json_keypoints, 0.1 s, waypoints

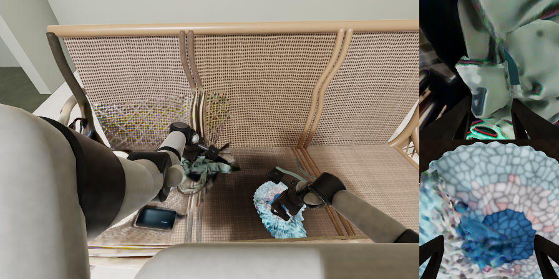R 415 -186 19, 25 23 -94, 70 -72 1, 89. L 616 135 28, 15 1 -99, -92 37 -14, 40. Base. Camera 64 57 698, 70 1 -71, 1 -100 -1
{"right": {"points": [385.4, -213.6, 131.6, 377.4, -146.9, 18.2, 453.0, -225.1, 19.1]}, "left": {"points": [597.6, 134.7, 146.4, 587.9, 146.7, 23.7, 643.3, 124.1, 31.9]}, "base": [0.0, 0.0, 0.000]}

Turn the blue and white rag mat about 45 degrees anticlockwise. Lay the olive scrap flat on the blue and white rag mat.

{"right": {"points": [385.6, -221.5, 124.5, 366.0, -159.0, 10.2, 452.4, -225.0, 11.1]}, "left": {"points": [595.6, 132.6, 146.4, 588.2, 143.8, 24.0, 639.1, 122.9, 31.6]}, "base": [-0.1, 0.0, 0.000]}
